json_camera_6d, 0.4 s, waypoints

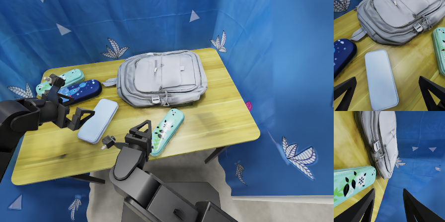R -63 55 488, 26 -64 72, 8 -73 -68, 43. L -289 -14 498, 39 -16 91, 85 45 -28, 99. Base. Camera 599, -1 -50 -87
{"right": {"position": [-0.063, 0.055, 0.488], "rotation": [-0.964, -0.229, 0.138, 0.076, -0.730, -0.679], "gripper": 0.043}, "left": {"position": [-0.289, -0.014, 0.498], "rotation": [0.361, -0.880, -0.308, 0.849, 0.447, -0.282], "gripper": 0.099}, "base": [0.000, 0.000, 0.000]}

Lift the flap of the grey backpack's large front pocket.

{"right": {"position": [-0.063, 0.055, 0.488], "rotation": [-0.963, -0.230, 0.138, 0.077, -0.730, -0.679], "gripper": 0.044}, "left": {"position": [-0.289, -0.014, 0.498], "rotation": [0.361, -0.880, -0.307, 0.849, 0.447, -0.282], "gripper": 0.100}, "base": [0.020, -0.001, 0.014]}
